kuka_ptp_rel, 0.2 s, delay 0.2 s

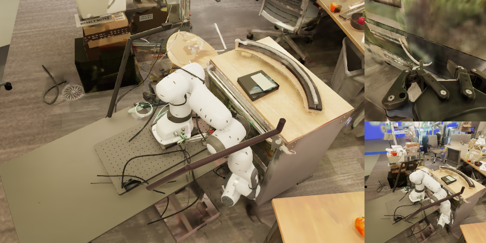R joints -78 95 8 -85 71 124 1, 261 309 -458, -46 77 -45, 86 51 0, 61. Camera 895 -504 1239, -54 31 -78, 50 87 0

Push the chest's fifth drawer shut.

PTP_REL {A1 -0.25, A2 0.00, A3 -0.50, A4 0.09, A5 -0.22, A6 -0.87, A7 -0.16}
GRIP(87.0)
